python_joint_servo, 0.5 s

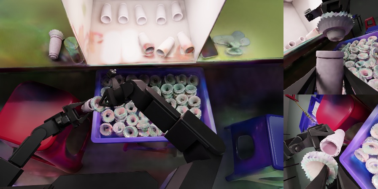R joints -42 34 53 -93 -97 -12 64, 424 -58 0, -5 76 -65, 38 -59 -71, 17. L joints 16 -20 -37 78 -6 -23 31, 432 10 -53, 45 -89 13, -78 -46 -42, 46. Camera 107 -176 750, 42 -5 -91, -5 -100 3
right.servo_j([-0.729, 0.588, 0.926, -1.629, -1.695, -0.210, 1.124])
right.gripper.move(0.017)
left.servo_j([0.287, -0.356, -0.639, 1.365, -0.104, -0.404, 0.542])
left.gripper.move(0.046)

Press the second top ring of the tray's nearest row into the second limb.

right.servo_j([-0.732, 0.590, 0.930, -1.621, -1.690, -0.213, 1.126])
right.gripper.move(0.000)
left.servo_j([0.280, -0.346, -0.645, 1.356, -0.104, -0.406, 0.540])
left.gripper.move(0.001)
